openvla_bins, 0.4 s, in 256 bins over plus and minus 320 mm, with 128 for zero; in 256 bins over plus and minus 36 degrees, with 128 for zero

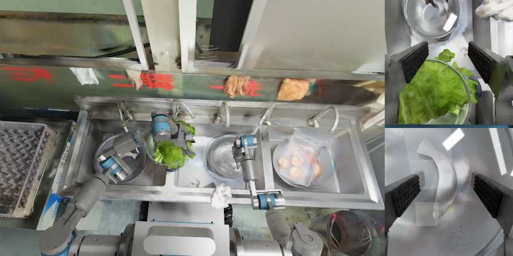R 296 235 1475, 16 45 88, 22 85 -48, 66. L 0 101 1121, 35 40 85, -10 91 -40, 58. Camera 1277, 2 -42 -91

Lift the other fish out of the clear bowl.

128 131 132 126 130 129 165 128 128 128 128 128 128 153
